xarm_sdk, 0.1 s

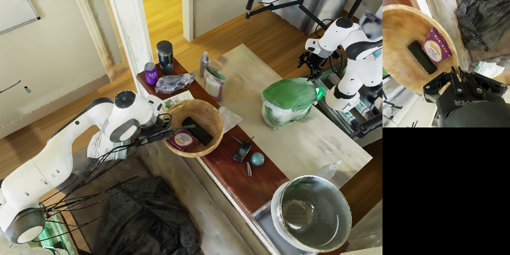R 719 86 499, 31 0 -95, -88 39 -28, 14. Camera 493 -443 1498, 30 41 -86, 81 -59 0
arm.set_servo_cartesian([719.1, 86.1, 499.4, -163.4, 6.9, -111.8])
arm.set_gripper_position(136)

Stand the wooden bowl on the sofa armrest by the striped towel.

arm.set_servo_cartesian([664.4, 108.1, 501.4, -164.0, 7.1, -110.4])
arm.set_gripper_position(0)
